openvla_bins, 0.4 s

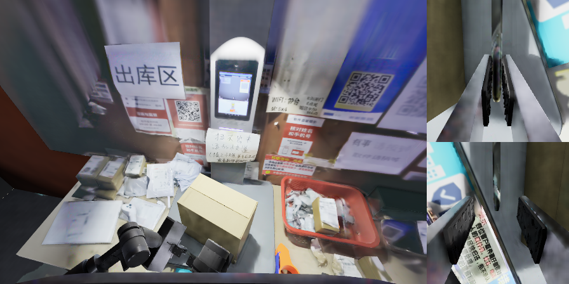R -37 450 739, -1 42 91, 48 -79 37, 39. L -121 429 807, 38 56 74, -48 80 -36, 8. Base. Camera 924, 0 -73 -68

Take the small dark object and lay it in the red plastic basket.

126 125 130 130 128 128 100 128 128 128 128 128 128 0 128 128 128
